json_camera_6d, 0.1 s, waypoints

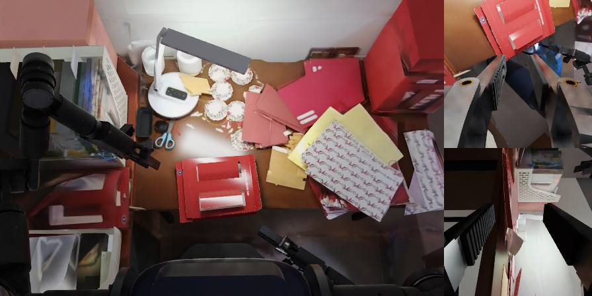R 122 250 1151, -83 -53 19, 1 -35 -94, 53. L -182 39 972, 47 41 78, 83 9 -55, 27. Camera 1205, 0 -34 -94
{"right": {"position": [0.122, 0.250, 1.151], "rotation": [-0.560, 0.776, -0.290, 0.008, -0.346, -0.938], "gripper": 0.053}, "left": {"position": [-0.182, 0.039, 0.972], "rotation": [0.295, -0.909, 0.295, 0.830, 0.091, -0.550], "gripper": 0.027}}

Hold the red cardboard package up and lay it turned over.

{"right": {"position": [0.108, 0.248, 1.162], "rotation": [-0.550, 0.789, -0.275, 0.002, -0.328, -0.945], "gripper": 0.054}, "left": {"position": [-0.183, 0.039, 0.972], "rotation": [0.288, -0.910, 0.298, 0.837, 0.088, -0.540], "gripper": 0.028}}
